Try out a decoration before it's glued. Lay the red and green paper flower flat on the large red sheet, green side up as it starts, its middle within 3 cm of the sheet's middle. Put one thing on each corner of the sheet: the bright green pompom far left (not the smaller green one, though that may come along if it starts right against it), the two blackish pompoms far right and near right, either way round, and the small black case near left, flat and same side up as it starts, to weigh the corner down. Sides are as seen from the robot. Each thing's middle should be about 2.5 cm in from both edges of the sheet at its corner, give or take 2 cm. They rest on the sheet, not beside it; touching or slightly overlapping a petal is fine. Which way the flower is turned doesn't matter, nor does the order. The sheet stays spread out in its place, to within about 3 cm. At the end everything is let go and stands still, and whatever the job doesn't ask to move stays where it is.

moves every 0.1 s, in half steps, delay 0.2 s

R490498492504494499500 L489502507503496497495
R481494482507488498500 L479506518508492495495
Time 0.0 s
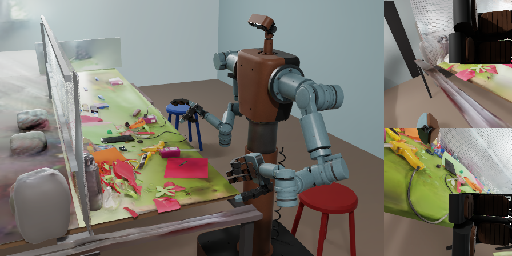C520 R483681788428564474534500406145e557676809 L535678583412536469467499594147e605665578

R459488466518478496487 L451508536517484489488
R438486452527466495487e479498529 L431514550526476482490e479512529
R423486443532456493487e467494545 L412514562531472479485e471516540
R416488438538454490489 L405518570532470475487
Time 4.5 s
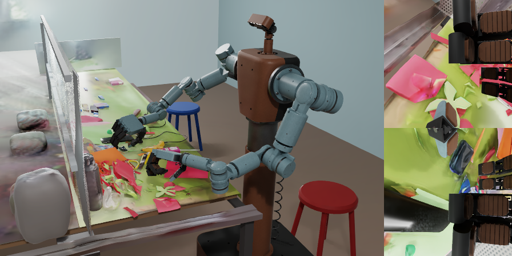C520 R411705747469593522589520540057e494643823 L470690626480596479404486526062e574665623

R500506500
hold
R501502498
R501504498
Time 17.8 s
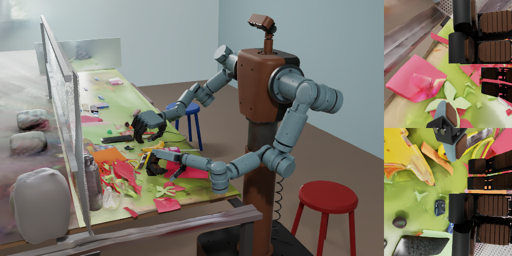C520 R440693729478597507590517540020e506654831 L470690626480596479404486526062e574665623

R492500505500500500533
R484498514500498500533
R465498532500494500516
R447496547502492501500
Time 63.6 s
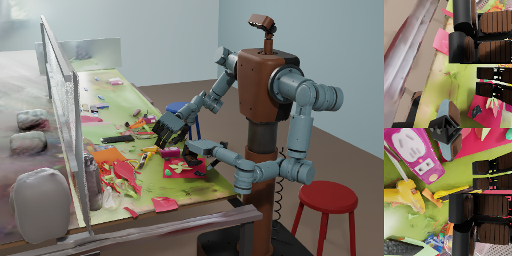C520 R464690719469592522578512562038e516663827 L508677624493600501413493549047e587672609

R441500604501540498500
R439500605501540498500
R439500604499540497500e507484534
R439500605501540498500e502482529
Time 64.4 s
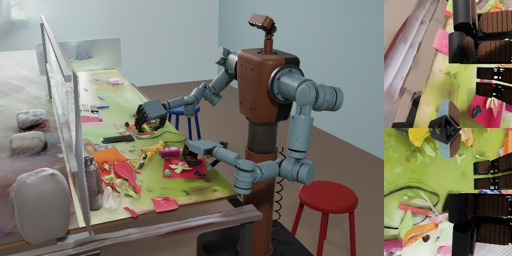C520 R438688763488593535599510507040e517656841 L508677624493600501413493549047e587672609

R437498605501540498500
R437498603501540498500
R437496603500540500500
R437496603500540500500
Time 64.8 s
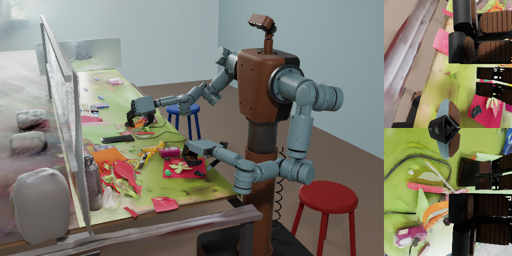C520 R425688786501593538597508477045e516655841 L508677624493600501413493549047e587672609

R437496603501542498505
R438496601499542497505
R436496600498540499500
R437496603500540500500
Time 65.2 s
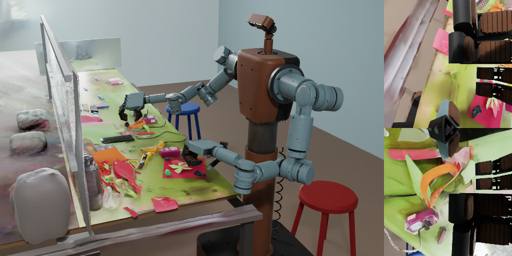C520 R411688809514592536585507448049e511654838 L508677624493600501413493549047e587672609

R449514584500534500500
R458534564500528500500
R479536535501514498500
R495530509
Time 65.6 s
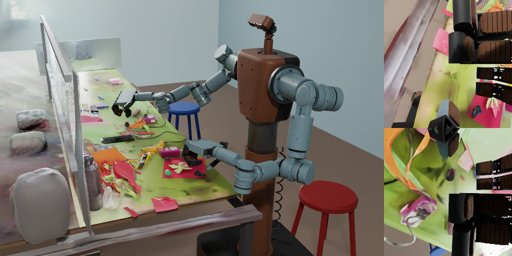C520 R400692828523593530569507428049e505652832 L508677624493600501413493549047e587672609

R499518502
R499504502
hold
hold
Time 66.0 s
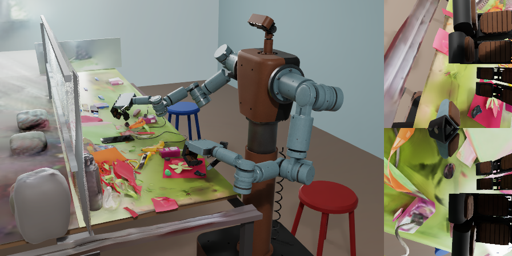C520 R399695829523592530568507427049e503652829 L508677624493600501413493549047e587672609

R504506506
R508510513
R515522524
R520534533
R516540525
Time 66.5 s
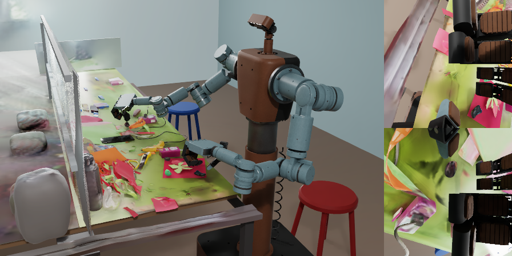C520 R401697831523593530568507427049e505653831 L508677624493600501413493549047e587672609

R509540516
R504534506
R502526501
R500516500500500500489
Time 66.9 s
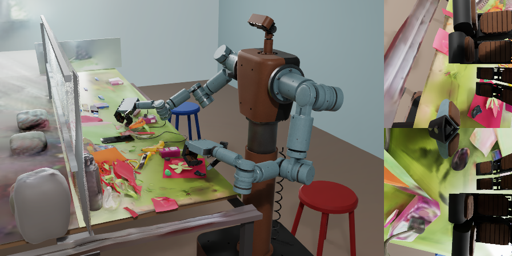C520 R403705835523593530568507427049e507654832 L508677624493600501413493549047e587672609

R500510500500500500490
R500510500500500500486
R500510500500500500489
R500512500502500501485
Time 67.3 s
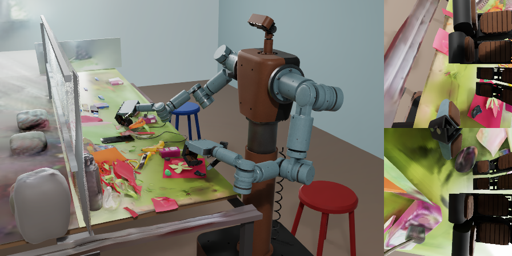C520 R403708835523593530568507427033e507655831 L508677624493600501413493549047e587672609

R501512498502500501490
R501508498500500500490
R500504500498500499493
hold
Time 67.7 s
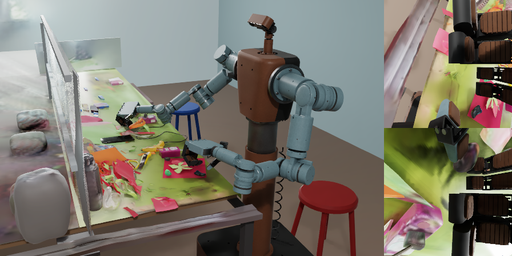C520 R403709835522593531568508427010e507655830 L508677624493600501413493549047e587672609

hold
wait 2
R501492498
R501482498
R500478500
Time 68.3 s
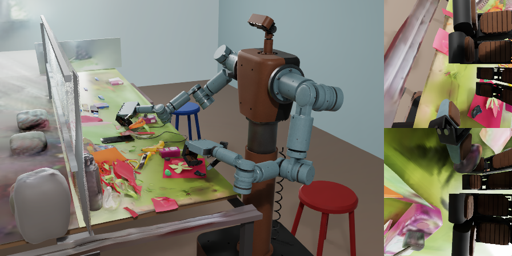C520 R403709835523592530568507427007e507655830 L508677624493600501413493549047e587672609

R499476502500498500500
R500486500
hold
hold
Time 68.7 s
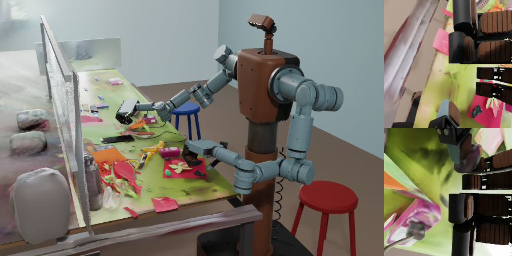C520 R403706834523592531569507428007e507654832 L508677624493600501413493549047e587672609

hold
R500486500
R498472499
R509442488
R519418477500498500500
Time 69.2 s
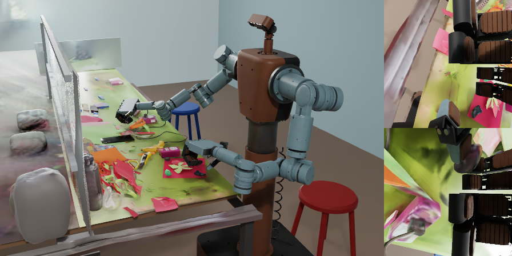C520 R403703835523592531569507428007e508654834 L508677624493600501413493549047e587672609

R546444442496486501500
R570476412495478502500
R583496406497478501500
R583500405497478501500
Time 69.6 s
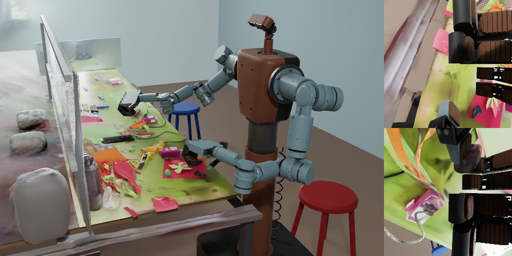C520 R412691823520593531575506434007e512654839 L508677624493600501413493549047e587672609

R584502403496476501500
R584502403498478499500
R584502403498478499500
R583504400496476501500
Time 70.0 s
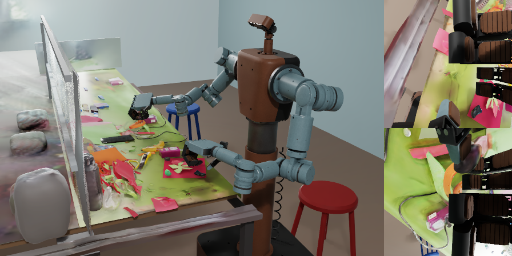C520 R430690803514593533584506447007e520658840 L508677624493600501413493549047e587672609

R584504403496478501500
R585502401498478499500
R583502400498478499500
R583502400496478501500
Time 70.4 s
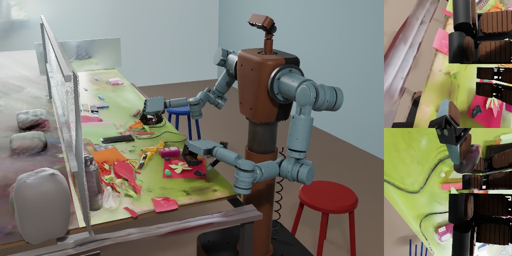C520 R448691782508594534592506462007e525664835 L508677624493600501413493549047e587672609

R585502401496478501500
R585502401496478499500
R585500401496478499500
R585500401497476501500
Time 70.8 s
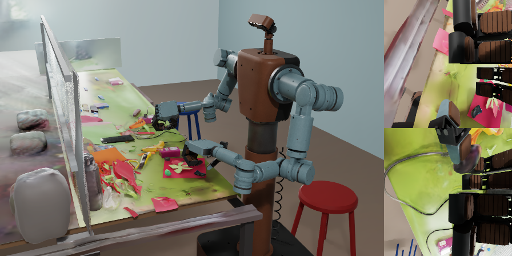C520 R465691761502595533597506477007e530669826 L508677624493600501413493549047e587672609

R585500401497476501500
R584500403496478499500
R582500402496478499500
R582500402497478501500
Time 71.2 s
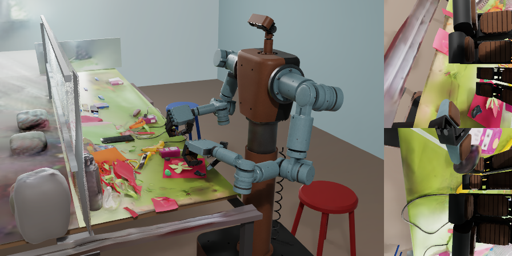C520 R483691740496595530600506494007e535673815 L508677624493600501413493549047e587672609

R585498401497478501500
R585498401497478501500
R563536425497484501500
R544572450498488499500
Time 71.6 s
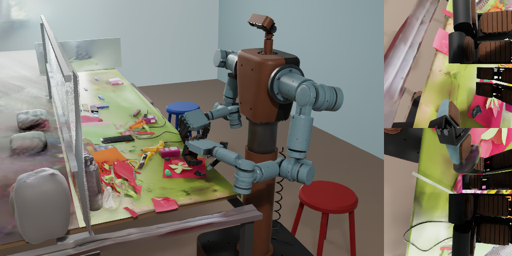C520 R500691720491595528599507510007e540675804 L508677624493600501413493549047e587672609

R520572480502494501500
R504560495
R499544502
R499532502
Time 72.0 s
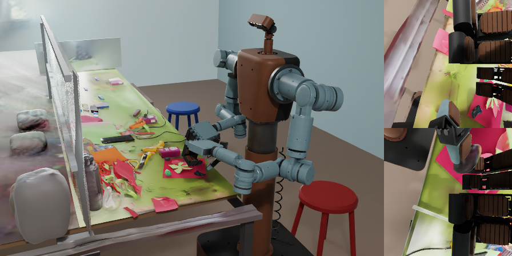C520 R506705713490596526599506515007e542675800 L508677624493600501413493549047e587672609

R500512500500500500511
R502496501500500500511
R504492501500500500514
R506492502500500500510
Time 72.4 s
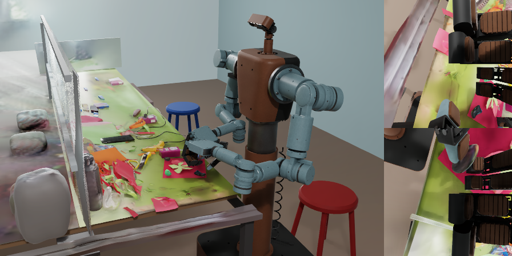C520 R506709713490596527599506515015e542675801 L508677624493600501413493549047e587672609

R504494499500500500513
R504494499500500500509
R502496501500500500505
hold
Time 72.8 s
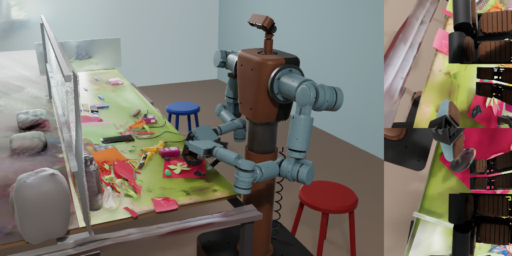C520 R507707713490596527599506515031e542675801 L508677624493600501413493549047e587672609

hold
hold
hold
hold
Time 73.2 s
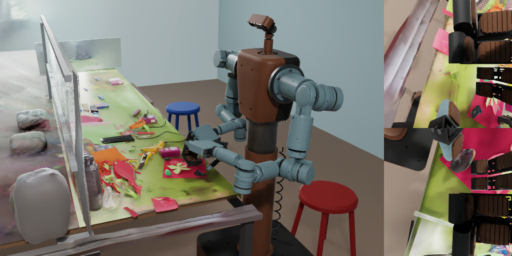C520 R507707713490596527599506515032e542675801 L508677624493600501413493549047e587672609

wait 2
R502496501500500500509
R504490499500500500509
R504482499500500500514
R504476501500500500512
R502474501498500499507
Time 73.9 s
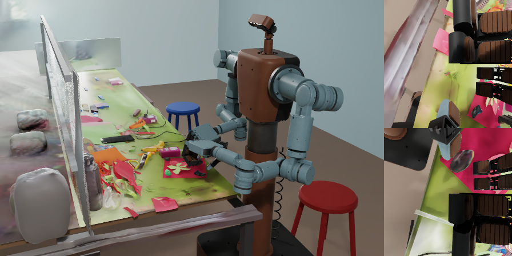C520 R508705713489596527599507515045e543675801 L508677624493600501413493549047e587672609

R498474499
R494450504500500500507
R491428507500500500507
R472432537496504499510
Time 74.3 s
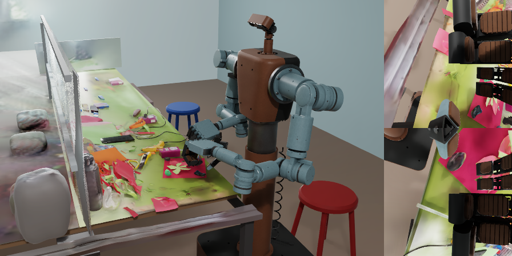C520 R508698714489595528598507516054e543675802 L508677624493600501413493549047e587672609

R454440569494506498508
R443460588494506498509
R439474593494508500506
R438478597496508501508
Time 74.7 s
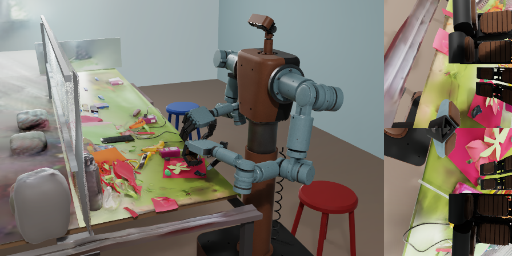C520 R499684726491597524599506512065e540674810 L508677624493600501413493549047e587672609

R438478597496506501507
R445480587498506499507
R453484577498506499505
R469488551
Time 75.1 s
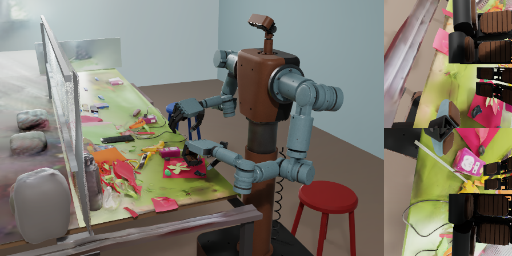C520 R487680745492597522600507507074e535670828 L508677624493600501413493549047e587672609

R480494533
R491498514
R496500505
hold
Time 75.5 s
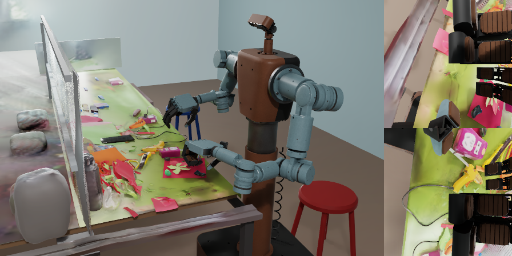C520 R482678753492597521600507505076e533666837 L508677624493600501413493549047e587672609

hold
R498502487
R497506473498498499500
R492512440499494497495
R486518414499492496495
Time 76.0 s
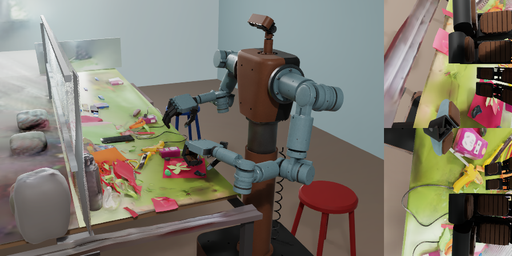C520 R482679751493598520600506506076e532667833 L508677624493600501413493549047e587672609

R482518391498488493490
R479522380498486493493
R481522376498488495492
R481522376498488495494
